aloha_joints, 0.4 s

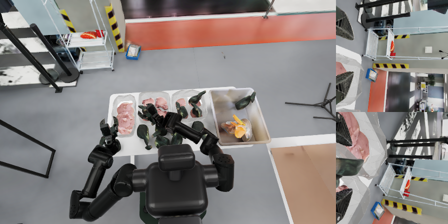R joints -47 -7 60 -89 -44 36 -24, 574 202 200, 72 58 -38, 65 -76 8, 72. L joints 38 47 30 -142 63 24 39, 455 422 282, 93 25 -27, 26 -97 -1, 57. Camera -132 31 1374, 49 -2 -87, -5 -100 -1
[0.656, 0.815, 0.526, -2.475, 1.106, 0.420, 0.681, 0.60, -0.814, -0.122, 1.040, -1.547, -0.776, 0.631, -0.425, 0.76]

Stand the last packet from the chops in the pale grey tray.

[0.656, 0.815, 0.526, -2.475, 1.106, 0.420, 0.681, 0.61, -0.836, -0.094, 1.056, -1.483, -0.767, 0.611, -0.409, 0.03]
